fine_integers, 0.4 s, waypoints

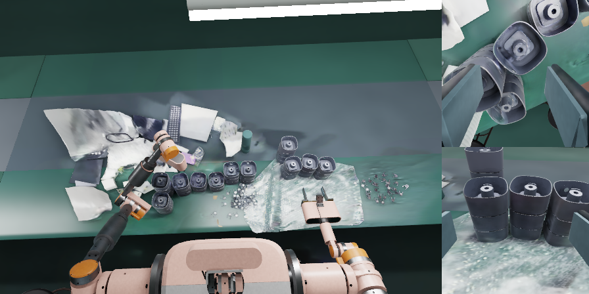R 376 -414 186, 94 1 -34, 2 -100 2, 78. L 479 218 269, 0 0 -100, -53 -85 0, 42. Camera 1 -5 1401, 45 1 -89, -3 -100 -2
37577,-41445,18566,25613,396,18060,7800,47869,21785,26906,-30198,8629,65,4226

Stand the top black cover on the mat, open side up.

37678,-41524,18789,25604,404,18070,7800,46513,21604,13782,-29737,10076,81,4283
